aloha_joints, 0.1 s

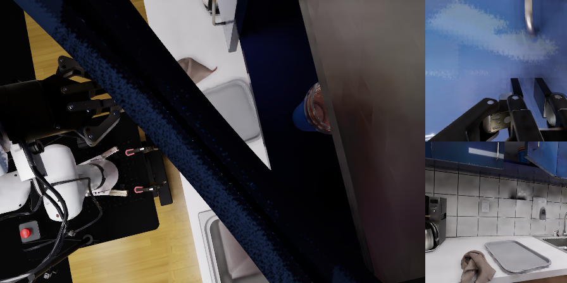R joints -1 -46 7 -111 7 126 -6, 415 93 972, 86 12 -50, -16 99 -2, 19. Camera 515 -38 1362, 2 6 -100, 97 -23 0
[-0.010, -0.801, 0.120, -1.932, 0.130, 2.192, -0.097, 0.21]

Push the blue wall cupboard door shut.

[0.021, -0.683, 0.132, -1.888, 0.141, 2.255, -0.090, 0.21]
